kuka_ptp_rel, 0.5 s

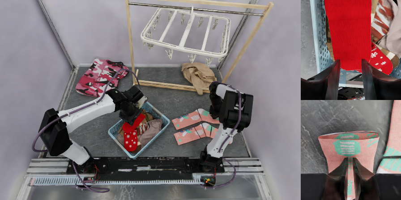R joints -14 106 68 -59 31 101, 282 -426 29, -22 -46 -86, -92 38 3, 7. L joints -48 86 71 -58 -4 -10, 199 89 132, 23 -17 -96, -61 -80 0, 32. Camera -193 1 891, 57 -2 -82, -1 -100 2

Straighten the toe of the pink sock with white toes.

R: PTP_REL {A1 0.06, A2 -0.16, A3 -0.11, A4 -0.08, A5 -0.01, A6 0.07}
R: GRIP(1.8)
L: GRIP(31.4)
